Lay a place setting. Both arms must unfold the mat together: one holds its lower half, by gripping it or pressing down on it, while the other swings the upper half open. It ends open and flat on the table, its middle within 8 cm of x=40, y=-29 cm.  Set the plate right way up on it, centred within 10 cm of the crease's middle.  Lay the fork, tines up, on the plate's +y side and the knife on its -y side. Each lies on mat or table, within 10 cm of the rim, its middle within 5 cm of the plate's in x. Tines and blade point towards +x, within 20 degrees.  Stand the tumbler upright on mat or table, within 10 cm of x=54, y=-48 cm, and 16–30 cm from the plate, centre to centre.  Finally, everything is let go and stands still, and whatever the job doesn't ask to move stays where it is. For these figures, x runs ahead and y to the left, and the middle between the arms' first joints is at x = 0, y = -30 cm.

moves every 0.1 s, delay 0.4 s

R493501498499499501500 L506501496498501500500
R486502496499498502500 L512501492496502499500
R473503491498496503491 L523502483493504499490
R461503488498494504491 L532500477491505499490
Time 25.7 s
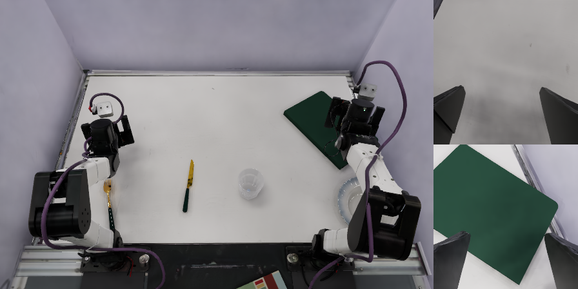C559 R610698390540547579591488461086 L408720392472545585595503530085

R459500487499494505493 L533497475492504498493
R459498485499495505492 L532499472490503498492
R461500483498497505492 L531505469487502498492
R460503482497497505495 L531507467486502498494
R460504479497497505492 L532505467486502498492
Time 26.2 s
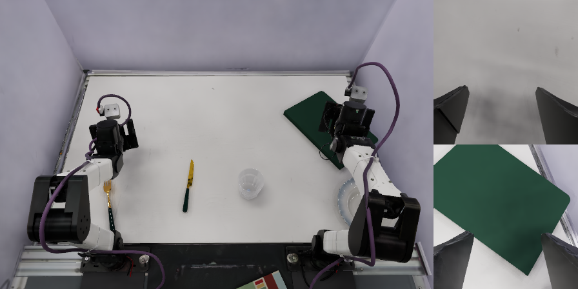C559 R602701388534551579594489467078 L415721388477551583597504524076

R461505478497497505493 L532501469487502498493
R463504477497498504494 L532497472489502499495
R463504476497497504492 L532494474490502498494
R464504476497498503493 L532494473489501498494
R466505475496498503495 L531495473489501498495
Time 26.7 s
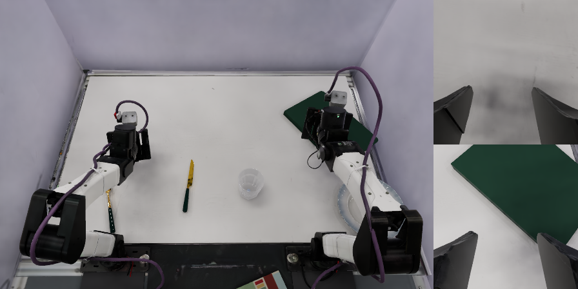C559 R586701384524555580597493476068 L428723378485563576599505515067

R466505474496498502493 L532495473489501499494
R467505473497498502493 L532497472489501499495
R469506472497498501495 L530498472489501499500
R470506471497498501495 L530500472488501499500
R471505471497499501500 L530501471487501500500
